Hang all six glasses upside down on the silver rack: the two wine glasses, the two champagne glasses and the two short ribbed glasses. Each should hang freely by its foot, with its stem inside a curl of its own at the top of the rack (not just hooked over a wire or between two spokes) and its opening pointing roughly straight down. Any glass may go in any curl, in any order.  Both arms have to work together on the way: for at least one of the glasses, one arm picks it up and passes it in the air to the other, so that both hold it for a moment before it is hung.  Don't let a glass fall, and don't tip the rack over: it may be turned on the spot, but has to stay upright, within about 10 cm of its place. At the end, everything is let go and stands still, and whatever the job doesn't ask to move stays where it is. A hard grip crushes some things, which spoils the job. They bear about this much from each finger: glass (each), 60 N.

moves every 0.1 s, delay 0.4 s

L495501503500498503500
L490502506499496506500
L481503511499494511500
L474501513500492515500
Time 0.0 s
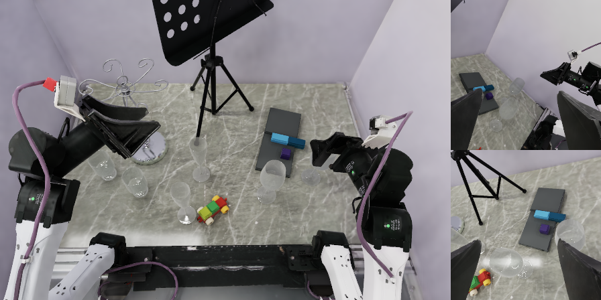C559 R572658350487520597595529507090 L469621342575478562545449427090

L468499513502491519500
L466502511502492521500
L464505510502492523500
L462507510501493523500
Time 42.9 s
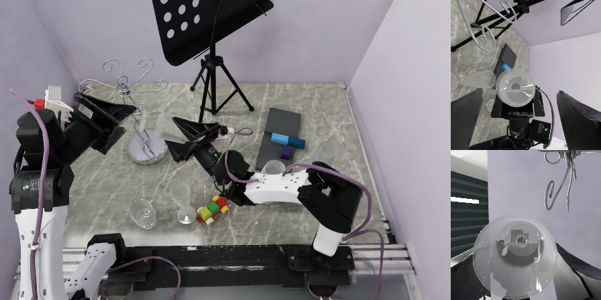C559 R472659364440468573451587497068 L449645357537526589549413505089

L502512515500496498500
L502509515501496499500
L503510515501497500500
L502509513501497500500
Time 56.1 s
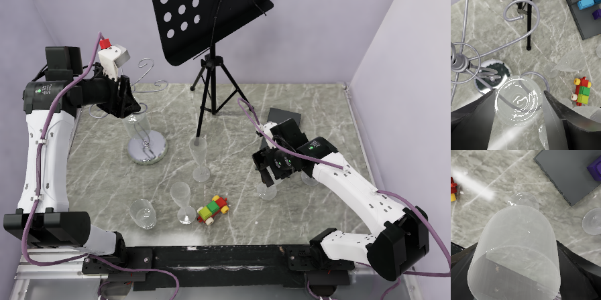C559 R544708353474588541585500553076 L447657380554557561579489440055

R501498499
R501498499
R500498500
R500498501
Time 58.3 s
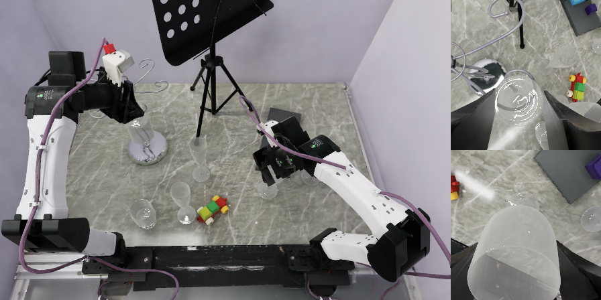C559 R544706352474588541585500553076 L450658377557557559576489436055

L506496506501496500490
L506495507501496499490
L505496509500496500490
L504496511499497500490
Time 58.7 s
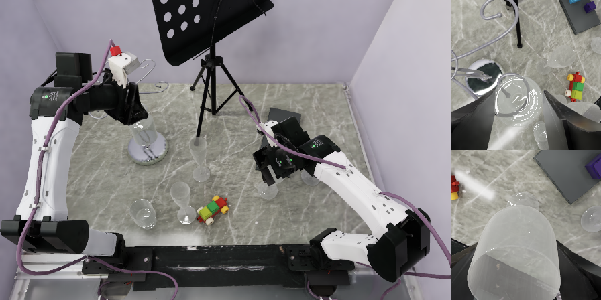C559 R544706352474588541585500553076 L452659376557559558576489436055

L503497513499497502490
L502496516498497503490
L500497515497497505490
L497499515496497505490
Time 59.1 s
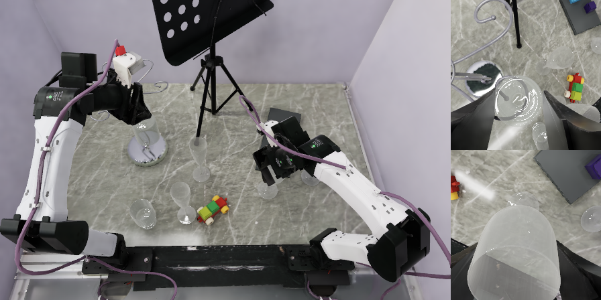C559 R544706352474587541585500553076 L454659376556559558577490436055

L495502512497497505490
L494505510498497504490
L494503507499497504490
L494500507501497503490
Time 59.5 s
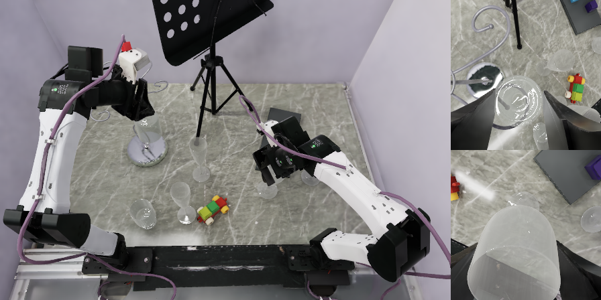C559 R544706352474587541585500553076 L456659379555562556576491436055

L495500507501498503490
L495499507501498503490
L495499507501498502490
L496499507501498502490
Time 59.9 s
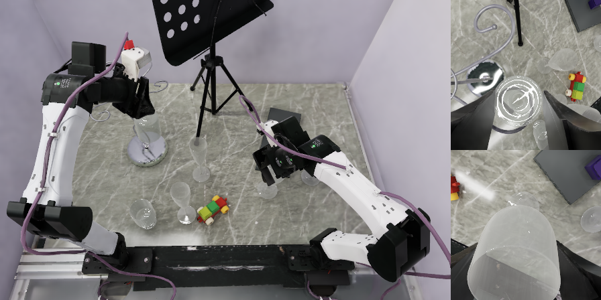C559 R544706352474587541585500553076 L456660380553564555577490437055

L496499507501498502490
L497498506
L498498504
L499498501
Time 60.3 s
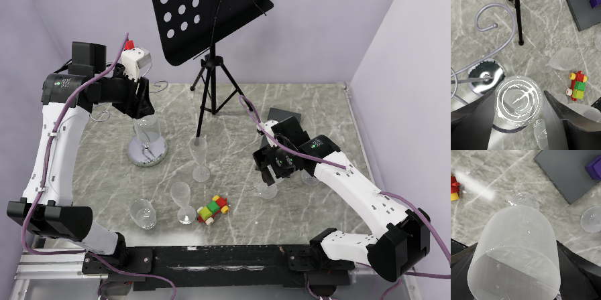C559 R544706352474587541585500553076 L455660380553565555577490437055

hold
hold
hold
R500499500501502503490 L500500499500500500516
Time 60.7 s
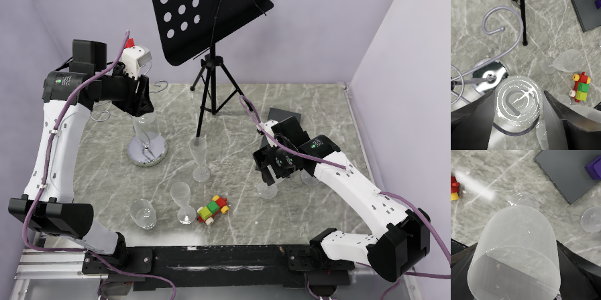C559 R544706352474587541585500553076 L455660382551565556578492438055

R500498500501504507490 L500500499500500500516
R497495503503507513490 L500499499500500500514
R494494504504508518490
R489494509505510522490 L498491498
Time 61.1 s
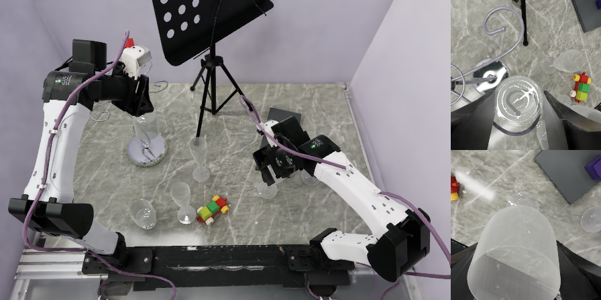C559 R544706352474587541585500553076 L454660382551565556578492438055

R483494514504510524490 L497482496
R476493521505510526490 L496472494
R472491526505511528490 L495473492497501500500
R469489529506511529490 L491486495498503497500
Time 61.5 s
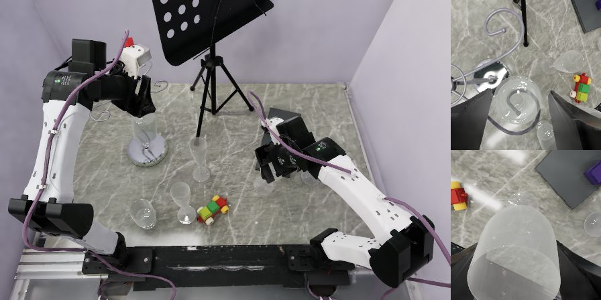C559 R543703354468583547588506548076 L454659382551565557578493438069

R468487532506511530490 L487498498500506494500
R467486534506510529490 L477508507504509491500
R467487535506510529490 L473507515509511489500
R475490527504507523490 L481500515512511490500
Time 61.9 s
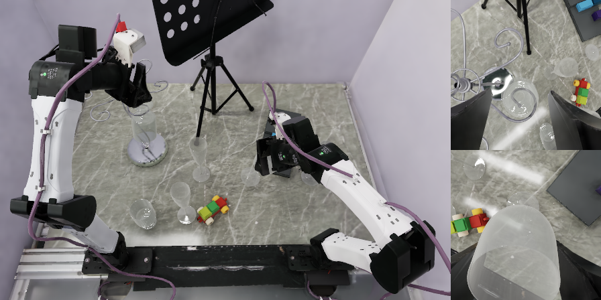C559 R538701360457572555589523539076 L454646382551560562578498438069

R477488524504506522490 L483499521514512491476
R476485523505506523490 L485500524515514491476
R478488521504505520490 L486503522513513491481
R476488520504505523490 L482509525511511491500
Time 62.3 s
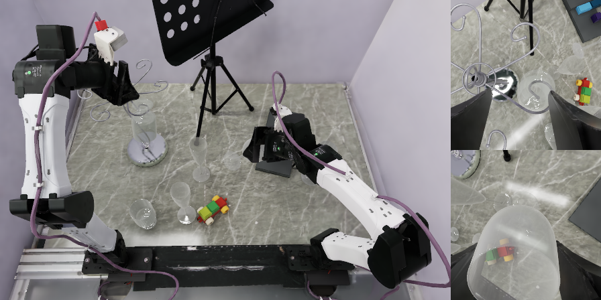C559 R529698369448558563585543531076 L445648385556555562577493436069

R475485521504506525490 L485516526509511491500
R471480516504505528490 L491515520506510493500
R469475512504505530490 L496512513503507495500
R472471504504504532490 L501507506501506496500
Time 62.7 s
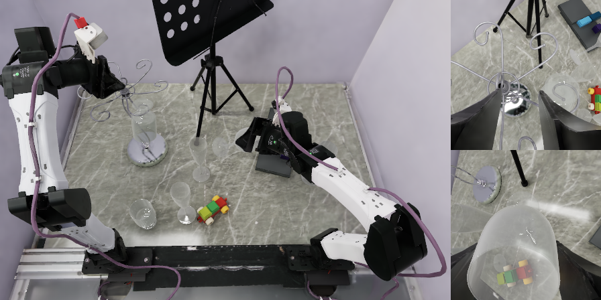C559 R524695375444546569578556526076 L438646391564543564571498430045

R475468498503504533490 L503506502500504497500
R480467492502503533490 L502507501499503497500
R483465488500502533490 L501508502498502497500
R488465483499499532490 L501509501498502497500
